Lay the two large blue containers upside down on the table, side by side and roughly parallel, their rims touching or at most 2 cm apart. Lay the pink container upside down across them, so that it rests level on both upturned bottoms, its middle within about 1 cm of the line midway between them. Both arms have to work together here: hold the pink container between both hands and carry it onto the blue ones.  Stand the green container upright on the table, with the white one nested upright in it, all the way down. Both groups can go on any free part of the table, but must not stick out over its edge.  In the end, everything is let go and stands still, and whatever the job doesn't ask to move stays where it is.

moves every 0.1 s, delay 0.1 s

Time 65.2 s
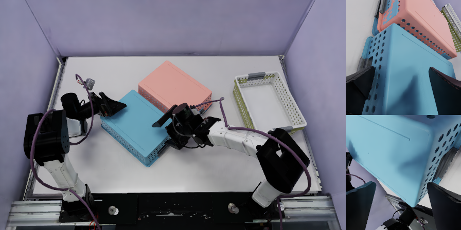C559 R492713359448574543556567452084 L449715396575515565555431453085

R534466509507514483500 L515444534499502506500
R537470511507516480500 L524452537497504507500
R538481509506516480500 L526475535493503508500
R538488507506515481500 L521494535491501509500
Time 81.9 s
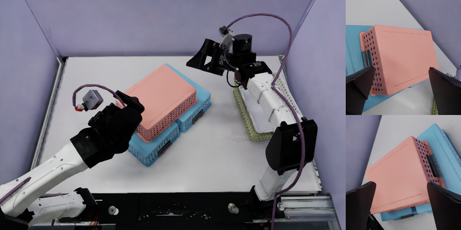C559 R523670407431540560568565535084 L464669362481534592568437537085

hold
hold
hold
hold
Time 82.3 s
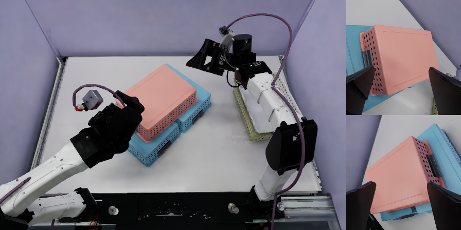C559 R523670407431540560568565535084 L464669362481534592568437537085

hold
hold
hold
hold
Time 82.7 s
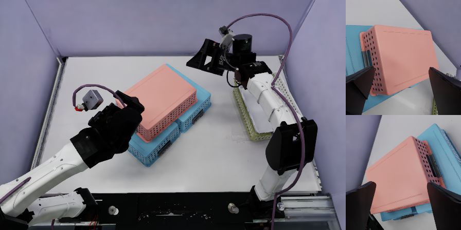C559 R523670407431540560568565535084 L464669362481534592568437537085

hold
hold
hold
hold
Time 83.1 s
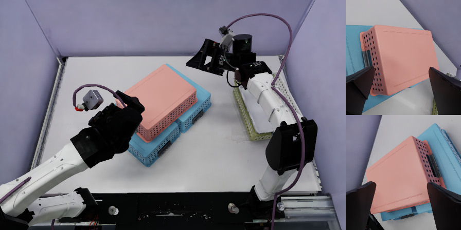C559 R523670407430540560568565535084 L464669362481534592568437537085

done
